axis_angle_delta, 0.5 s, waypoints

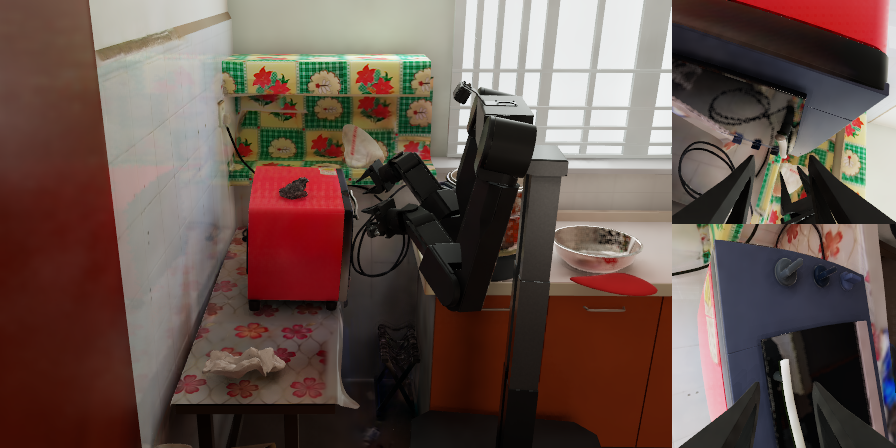R 385 -420 298, 79 -27 -54, -55 6 -83, 41. L 345 -174 278, 82 -54 -19, 25 4 97, 41. Camera 172 1714 949, 13 -93 -34, -99 -14 0

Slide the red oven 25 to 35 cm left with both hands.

right position: 1.1 0.0 -1.1; rotation: 0.98 -0.09 0.19 0.6; gripper: 2.5
left position: 1.1 -1.3 -0.3; rotation: -0.43 0.81 0.39 0.2; gripper: 2.5
